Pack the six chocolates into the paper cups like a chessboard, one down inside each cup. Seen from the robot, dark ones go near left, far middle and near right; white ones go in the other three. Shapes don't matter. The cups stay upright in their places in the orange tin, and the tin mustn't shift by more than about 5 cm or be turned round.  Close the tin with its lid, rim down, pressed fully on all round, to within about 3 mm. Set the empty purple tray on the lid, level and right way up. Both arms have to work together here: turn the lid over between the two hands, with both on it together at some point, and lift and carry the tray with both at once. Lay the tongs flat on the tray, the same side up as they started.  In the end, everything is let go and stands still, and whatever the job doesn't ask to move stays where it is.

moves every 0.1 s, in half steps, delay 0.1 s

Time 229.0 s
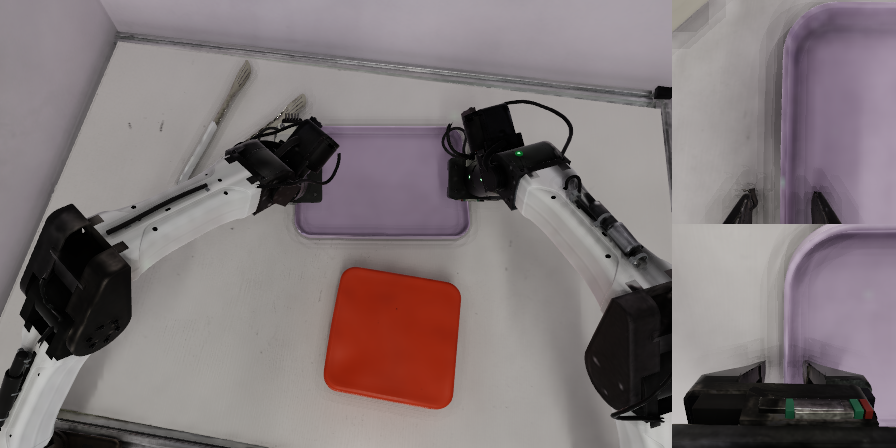C569 R557690342501592539400501501030 L480690343501588547600500498030

R498498500500500500470 L500500498500500500470
R500498500500500500484 L500500498498500500484
R502500500500500498495 L496502497499500504495
R504500499500500498495 L496502497499500504495
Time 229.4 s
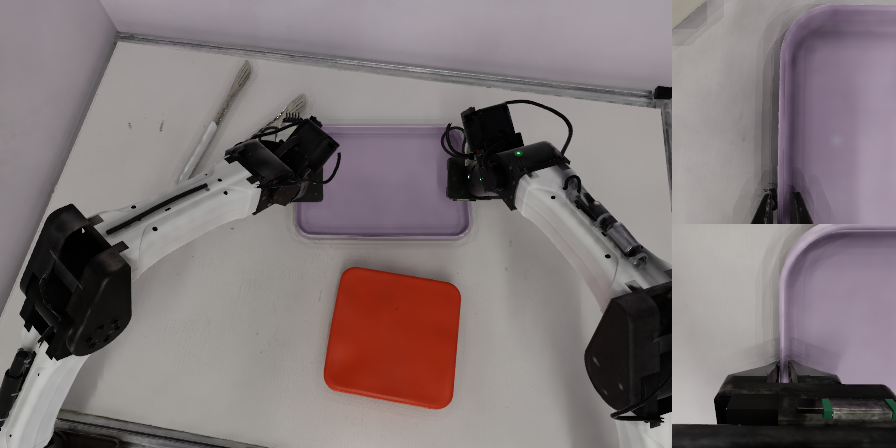C569 R557690342500592540400500501006 L481690343502588547600499498006

R502500498500500498495 L496500497499500504495
L496500497
L496500497
L496502499
L496500499
R504478499 L496478501
R502456498 L496456501
R504414497 L496414499
R504374499 L496376501
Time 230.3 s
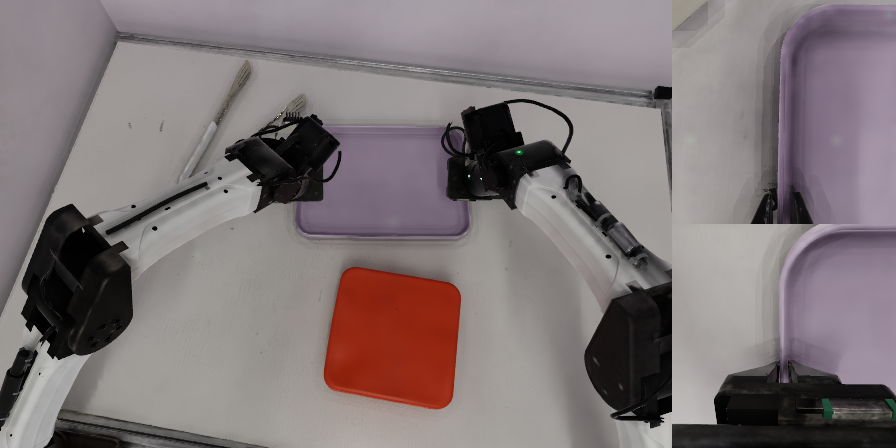C569 R557688341500593538400500501006 L481688343501589545600500498006

R504348485 L494352489
R504340467504502499495 L491344475504502501495
R501372419504506499495 L487374433504504501495
R502384377504508499495 L489386403504508499495
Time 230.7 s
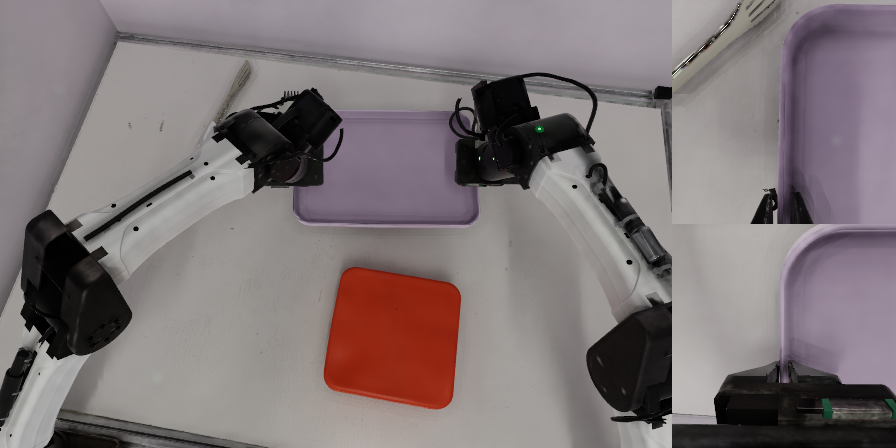C569 R557675340500593536400499503006 L481674342501590544600500497006

R504402346506510499495 L492404378508510499495
R505414346512512496495 L496420377512510498495
R507436358514512496495 L497442385514508498495
R506456364514512498495 L496458392514508498495
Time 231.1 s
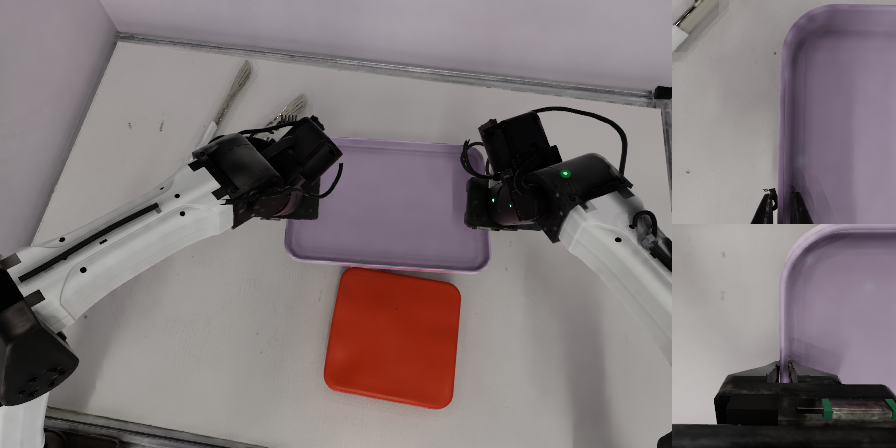C569 R556666316502594533400499508006 L481666322503591540600500491006

R504462368514512498495 L496464394516508498495
R504462366516512498495 L496464394516508498495
R504460368516512498495 L496462396518508498495
R502464368516512498495 L498464395516508498495
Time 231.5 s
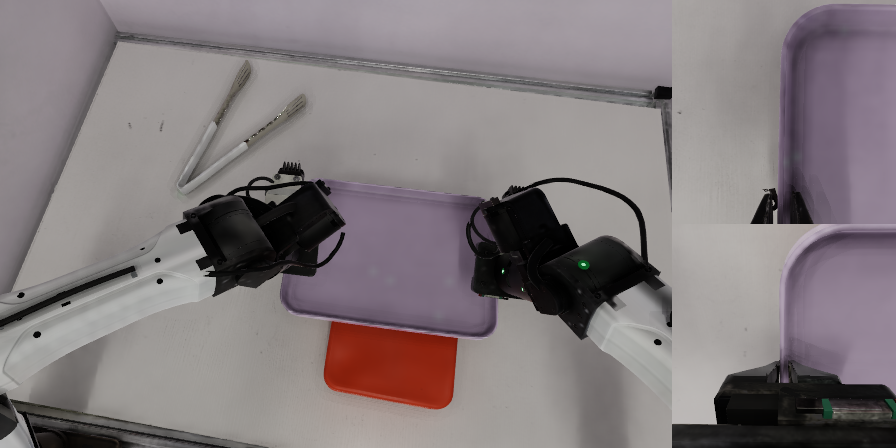C569 R557665292504594533401499514006 L482665303506592540599500485006

R503474387514508496495 L495476406514504498495
R503484401510506497495 L494486412512502498495
R503496421508502497495 L494500426510500499495
R503506433508502499495 L493506436508498497494
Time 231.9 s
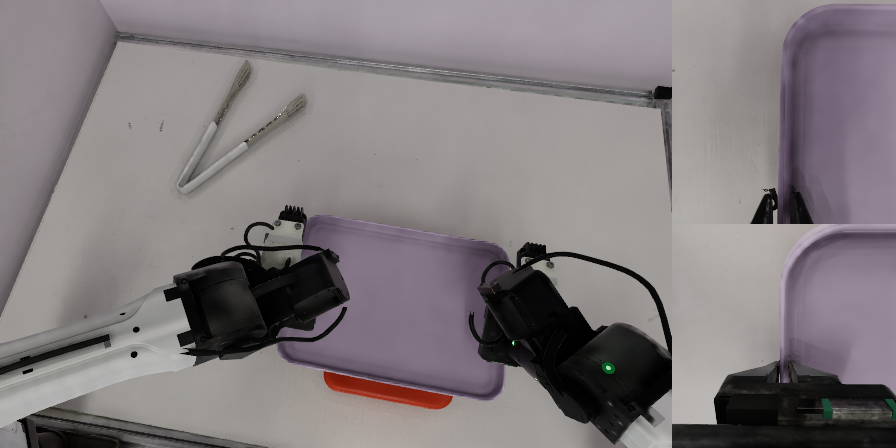C569 R557663272506593536402500518006 L483663286507590542598501481006

R503514459508502499495 L494516458510498497494
R504520481508500499495 L493520479510498497494
R500522502510500499495 L494522499512498496494
R499526508510500501495 L493520507512498496494
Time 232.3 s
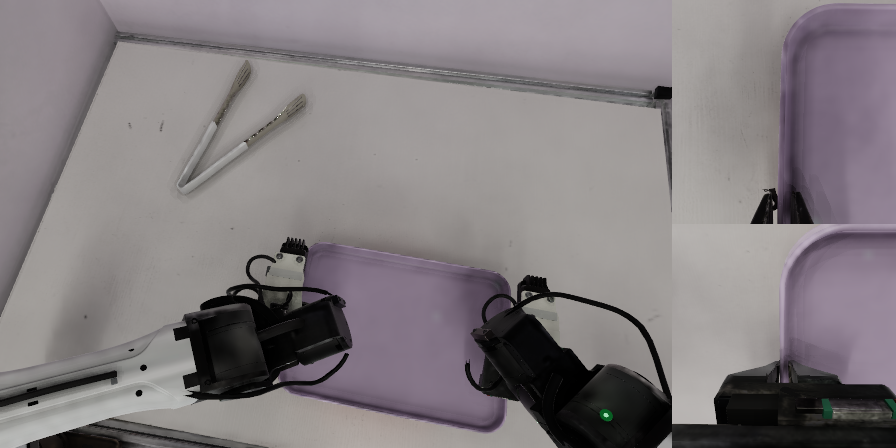C569 R557668265507593535402501518006 L483668280508590542598500481006

R499524508508500501495 L493520509510498497494
R501522508506500499495 L495518507508498499494
R503518506 L497516506508498499494
R505516505 L497516504506498499494
